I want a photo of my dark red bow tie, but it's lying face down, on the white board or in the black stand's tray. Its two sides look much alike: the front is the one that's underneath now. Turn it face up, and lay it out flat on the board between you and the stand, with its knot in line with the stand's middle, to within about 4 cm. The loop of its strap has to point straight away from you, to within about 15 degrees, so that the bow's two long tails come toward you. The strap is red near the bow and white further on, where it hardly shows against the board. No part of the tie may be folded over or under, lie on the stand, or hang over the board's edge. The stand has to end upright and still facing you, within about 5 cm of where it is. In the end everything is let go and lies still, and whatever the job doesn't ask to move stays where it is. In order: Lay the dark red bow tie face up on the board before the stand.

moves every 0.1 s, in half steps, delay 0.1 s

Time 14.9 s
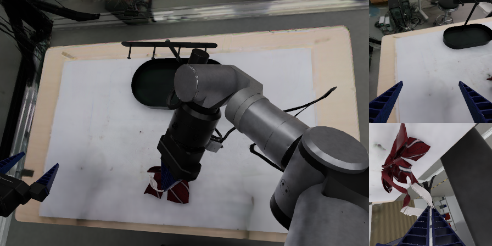C570 R449682264456570443561477424006e520610260 L374667282525558577595500469103e345584177

R503554552524506497500
R503554552530506496500
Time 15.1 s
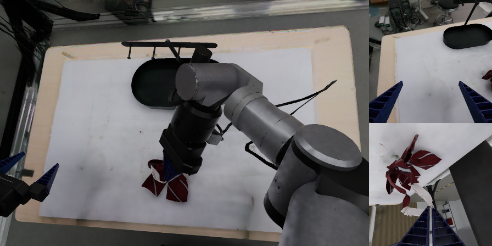C570 R449689271455576452558484420006e518610260 L374667282525558577595500469103e345584177

R502538534522504499500
R504536532520502499500
